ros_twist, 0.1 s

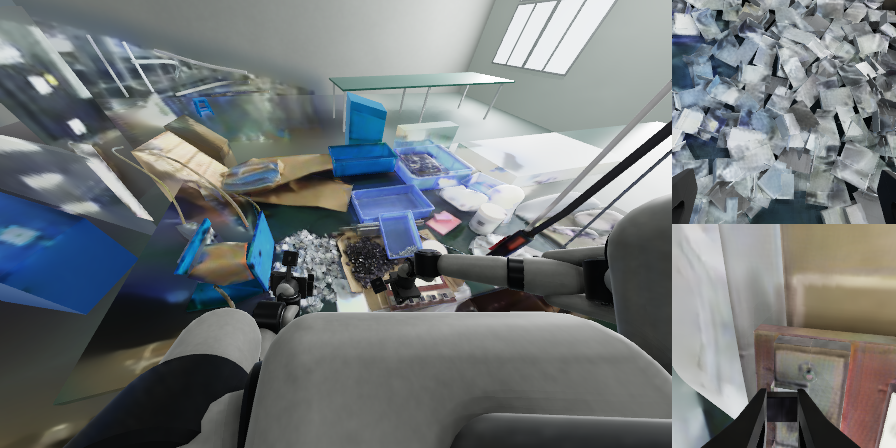R 328 -161 42, -25 2 -97, 96 13 -24, 15. L 387 191 104, 76 -7 -65, -9 -100 0, 89. Base. Camera 62 60 697, 70 0 -72, 0 -100 0

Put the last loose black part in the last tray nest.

right_twist: {linear: {x: 0.017, y: 0.001, z: -0.004}, angular: {x: 0.00, y: 0.00, z: 0.00}}
right_gripper: {position: 0.011}
left_twist: {linear: {x: 0.000, y: 0.000, z: 0.000}, angular: {x: 0.00, y: 0.00, z: 0.00}}
left_gripper: {position: 0.089}
cmd_vel: {linear: {x: 0.000, y: 0.000}, angular: {z: 0.00}}
